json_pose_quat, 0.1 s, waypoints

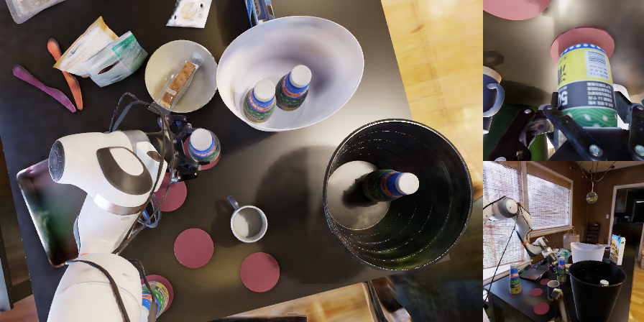R 635 25 73, 12 -67 -73, 98 17 0, 67. Camera 519 -25 1153, 8 -3 -100, -2 -100 3
{"arm": {"position": [0.635, 0.025, 0.073], "rotation": [0.282, 0.598, 0.713, -0.235], "gripper": 0.067}}

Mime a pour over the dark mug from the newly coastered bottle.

{"arm": {"position": [0.634, 0.025, 0.074], "rotation": [0.281, 0.600, 0.711, -0.236], "gripper": 0.033}}
